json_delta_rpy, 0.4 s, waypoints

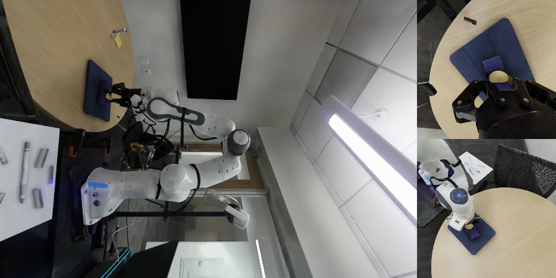R 416 -105 27, -2 0 -100, 57 82 -1, 51. Camera 147 731 499, 7 -100 3, 1 3 100

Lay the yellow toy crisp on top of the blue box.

{"arm": {"position": {"x": 12.0, "y": -3.7, "z": -0.6}, "rotation": {"roll": -0.1, "pitch": -0.5, "yaw": 1.0}, "grip": 0.12}}
